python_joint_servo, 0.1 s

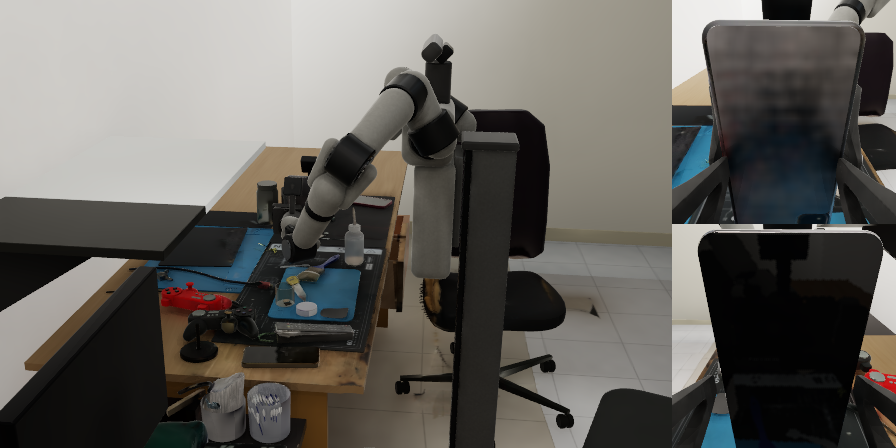R joints -31 69 -70 -115 43 -35 -42, 305 -14 198, 0 100 0, 100 0 0, 89. L joints -58 55 -100 -98 55 -50 -38, 306 8 200, 0 -100 0, -100 0 0, 68. Camera -39 1790 824, 13 -93 -34, -99 -14 0
right.servo_j([-0.547, 1.199, -1.216, -2.006, 0.752, -0.618, -0.733])
right.gripper.move(0.089)
left.servo_j([-1.014, 0.957, -1.751, -1.709, 0.963, -0.874, -0.658])
left.gripper.move(0.068)

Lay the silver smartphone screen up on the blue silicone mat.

right.servo_j([-0.550, 1.195, -1.216, -2.008, 0.751, -0.613, -0.728])
right.gripper.move(0.060)
left.servo_j([-1.010, 0.955, -1.750, -1.706, 0.963, -0.874, -0.661])
left.gripper.move(0.055)
